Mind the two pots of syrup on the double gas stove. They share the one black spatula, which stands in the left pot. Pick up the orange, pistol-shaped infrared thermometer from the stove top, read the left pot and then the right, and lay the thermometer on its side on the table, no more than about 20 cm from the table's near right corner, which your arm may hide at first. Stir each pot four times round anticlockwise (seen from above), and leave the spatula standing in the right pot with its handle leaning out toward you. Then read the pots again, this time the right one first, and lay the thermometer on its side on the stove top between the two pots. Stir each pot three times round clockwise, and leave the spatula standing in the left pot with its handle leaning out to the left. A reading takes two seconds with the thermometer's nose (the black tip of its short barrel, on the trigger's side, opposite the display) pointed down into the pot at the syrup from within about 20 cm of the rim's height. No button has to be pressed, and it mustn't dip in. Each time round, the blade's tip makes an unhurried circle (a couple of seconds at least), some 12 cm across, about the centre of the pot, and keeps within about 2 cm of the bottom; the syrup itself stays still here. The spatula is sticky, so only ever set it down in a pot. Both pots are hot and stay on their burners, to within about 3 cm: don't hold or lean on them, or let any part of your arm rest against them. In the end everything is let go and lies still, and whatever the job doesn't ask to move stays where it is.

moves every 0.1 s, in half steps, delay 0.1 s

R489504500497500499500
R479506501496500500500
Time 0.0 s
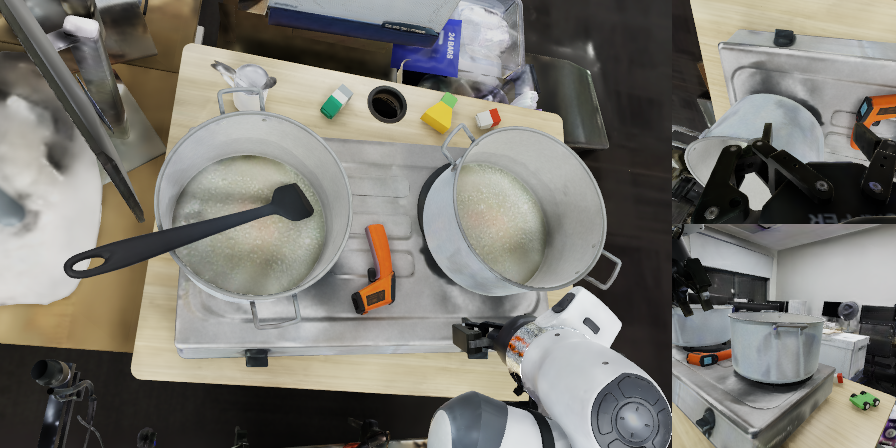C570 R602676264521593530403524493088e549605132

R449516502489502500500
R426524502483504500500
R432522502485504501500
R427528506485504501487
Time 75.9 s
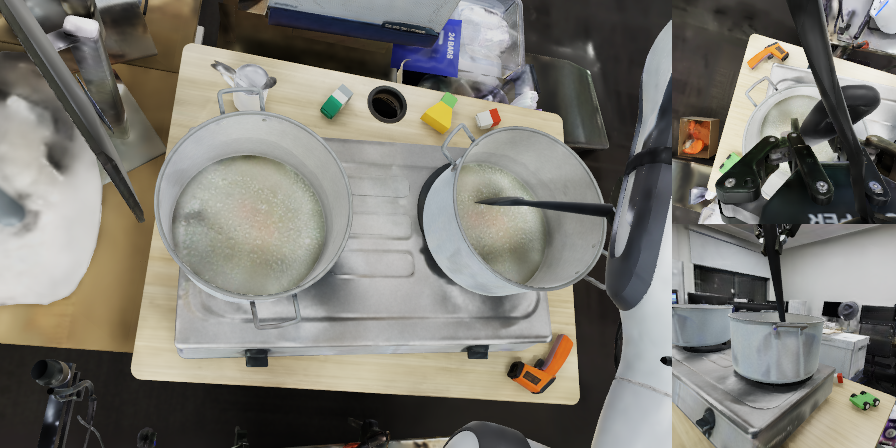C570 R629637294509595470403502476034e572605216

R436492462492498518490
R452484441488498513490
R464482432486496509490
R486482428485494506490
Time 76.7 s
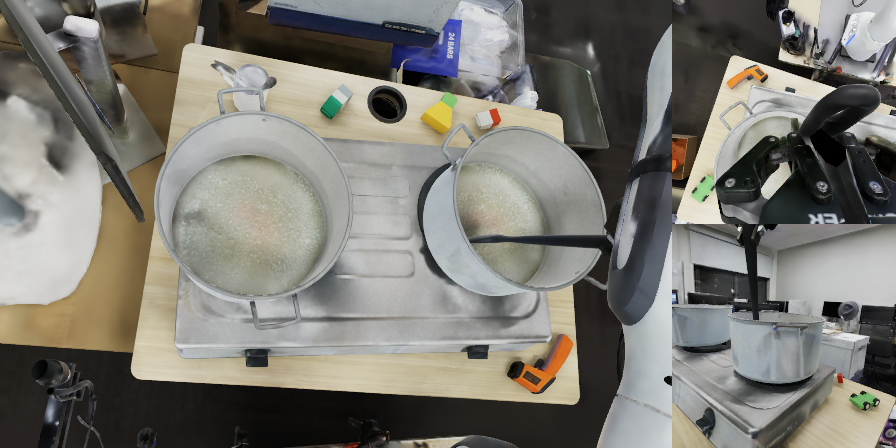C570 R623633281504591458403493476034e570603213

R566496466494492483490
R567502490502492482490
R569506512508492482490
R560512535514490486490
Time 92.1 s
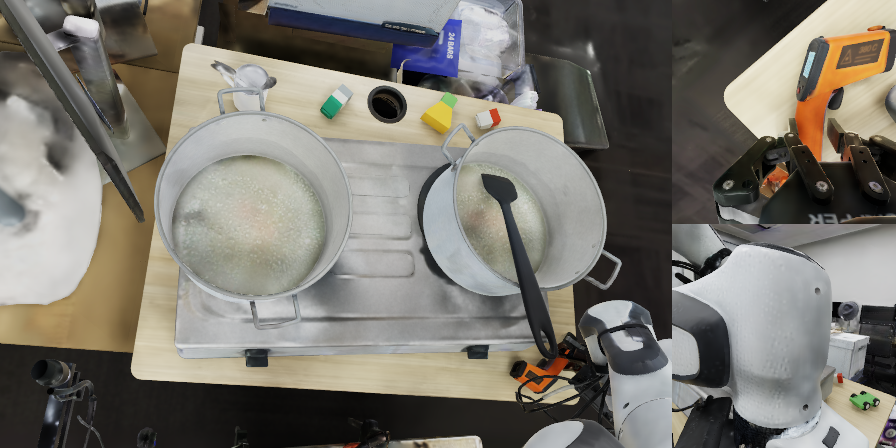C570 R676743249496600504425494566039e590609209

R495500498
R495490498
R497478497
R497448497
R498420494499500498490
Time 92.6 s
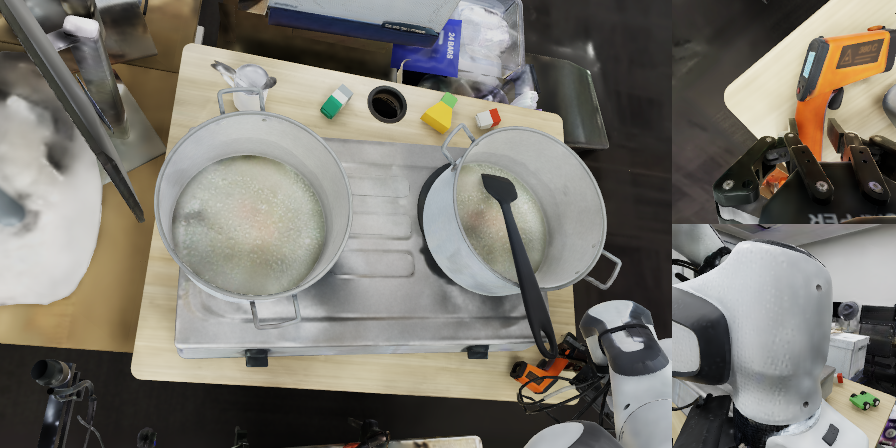C570 R676742249495600504424494565039e589608208

R498384490497498493490
R498360488496496489490
R491344488494492483490
R486340486493490481490
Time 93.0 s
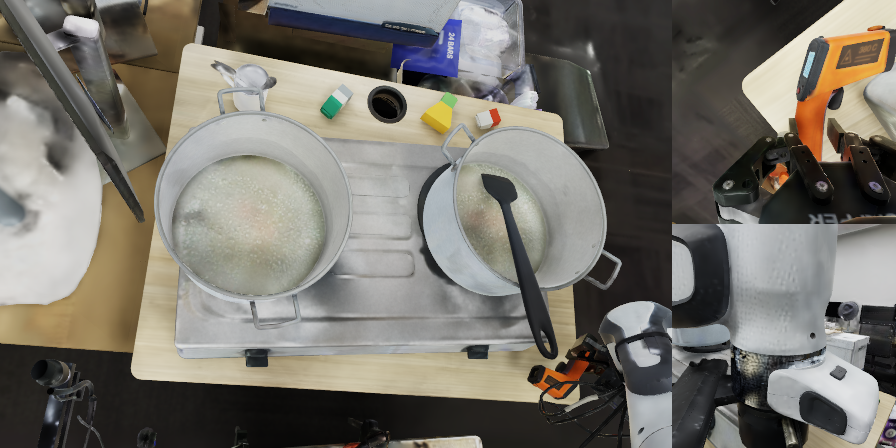C570 R677726248499600502422498562039e583603202

R483342483492490479490
R480344482492488479490
R481350488492488478490
R481356496492488478490
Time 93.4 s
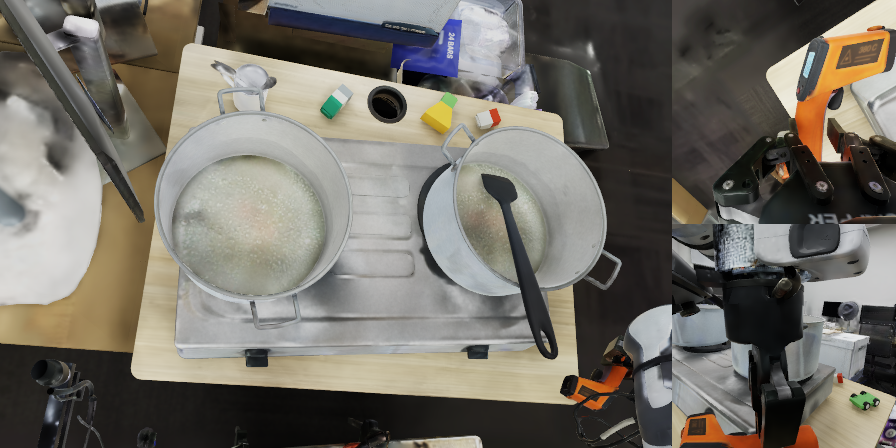C570 R677701245510599497417510555039e572596191

R476370522493486475490
R473380547495486474490
R467398583496484472490
R464408608496482472490
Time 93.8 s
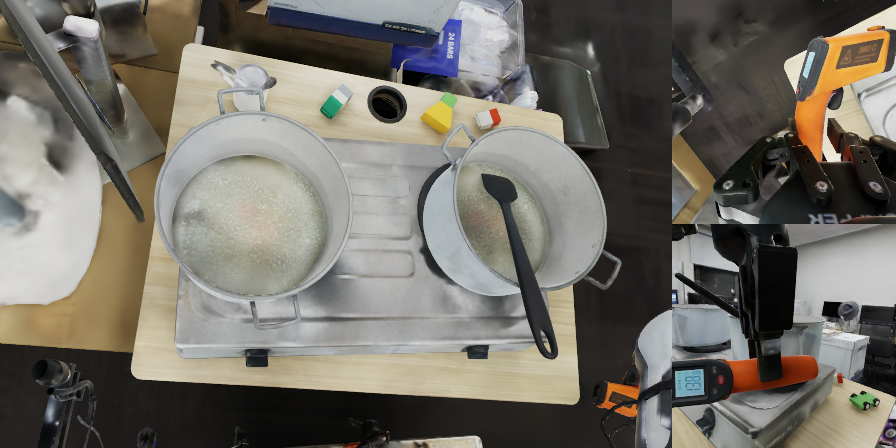C570 R674680247524597494415524547039e564593181

R462416626495482470490
R464420636494482468490
R466420637494482468490
R469420638494482468490
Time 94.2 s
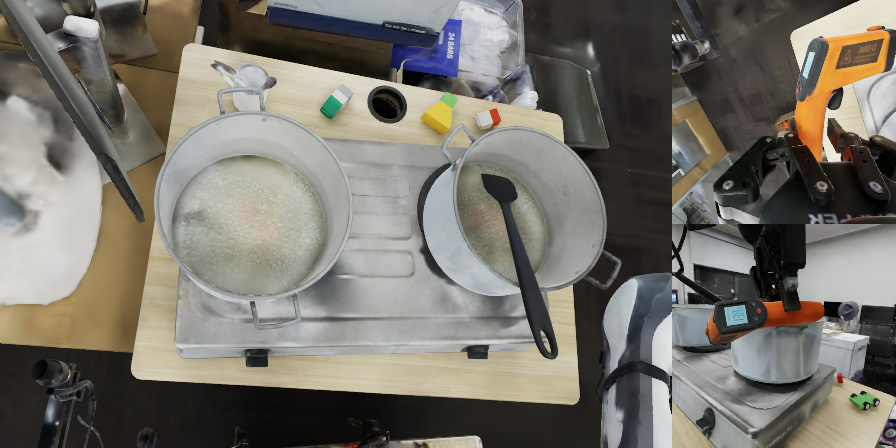C570 R667667264540591496416539537039e559592180

R471420637495482470490
R472420641495482470490
R473424645495482470490
R476426650494482468490
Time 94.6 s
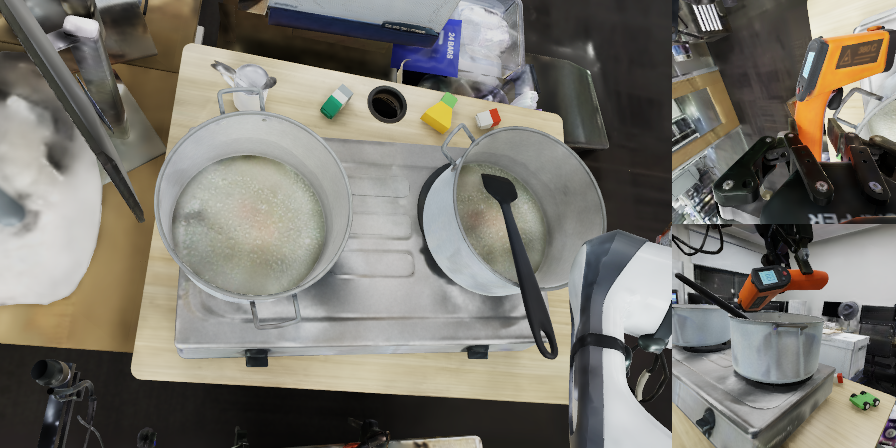C570 R660653282556583499420554526039e558592183

R478442641496486472490
R483456630496488474490
R486466621497488475490
R494482592498492484490
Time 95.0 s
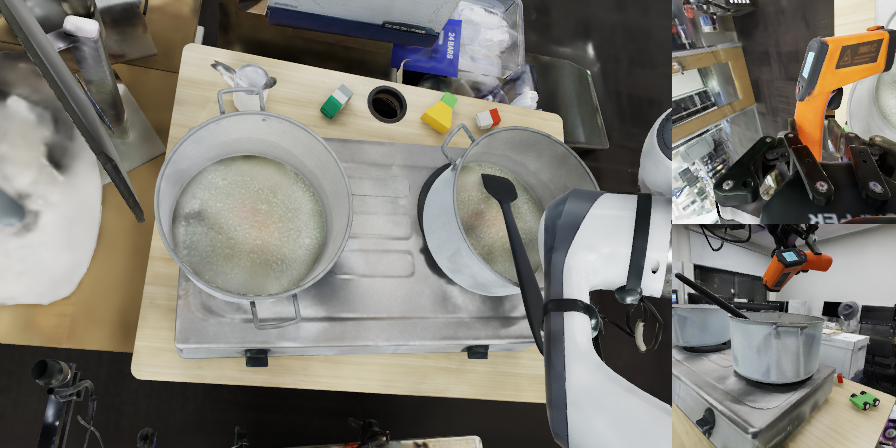C570 R655643299568573504428567518039e559593189

R492486593498492484490
R488488599499490479490
R482486610499488475490
R481494597501490480490
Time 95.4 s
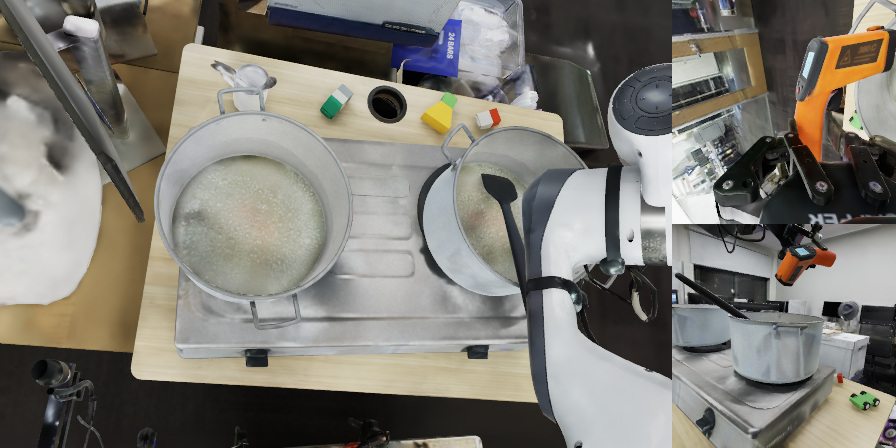C570 R653638310575565507434574513039e559594194

R481498601501490480490
R482496605501488480490
R480494612502486478490
R482500601502488482490
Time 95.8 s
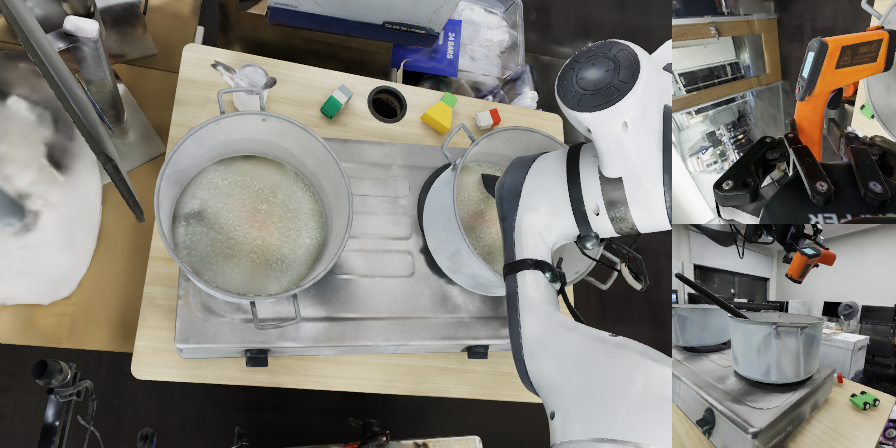C570 R650635320582556511443582509039e560596199

R485504596503490484490
R488504588503490486490
R488504581501490487490
R488506575502492489490
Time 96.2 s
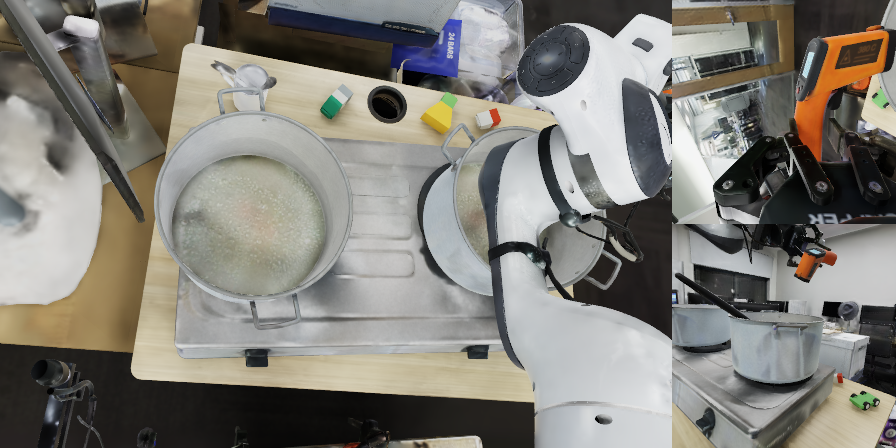C570 R648633329586548515451587507039e560597204

R489510568503492490490
R491512561502494493490
R491512557502494495490
R490512553502494495490
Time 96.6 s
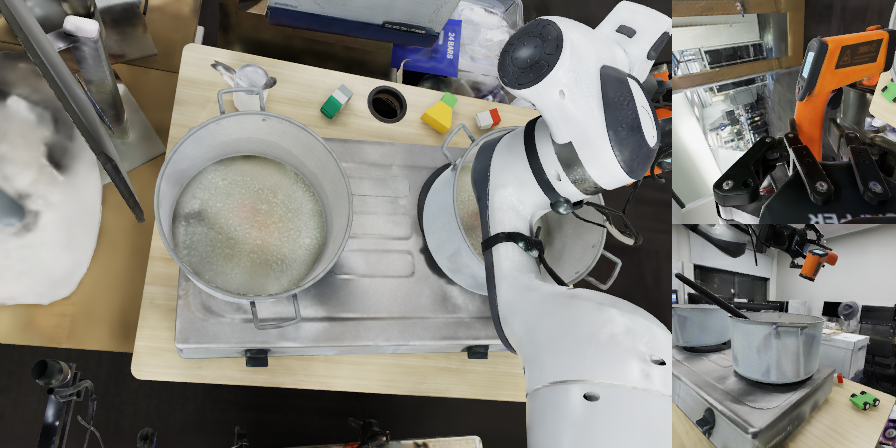C570 R646632335589543517455589505039e561599207

R490512553502494495490
R490514553502494495490
R491516548501494497490
R492518541
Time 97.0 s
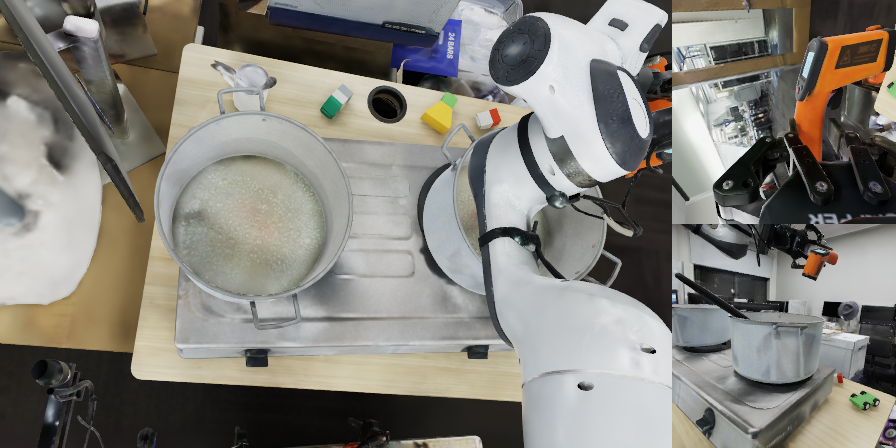C570 R646631337590540518458591505039e561599209

R494518536
R494518534
R494518534
R494520534
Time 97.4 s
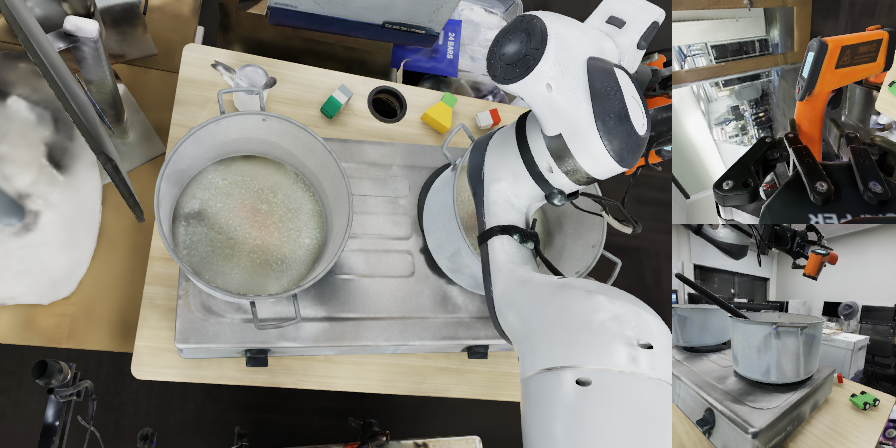C570 R646631338590540519458591505039e561600209

R495518532
R498514524
R501506515
R502498506
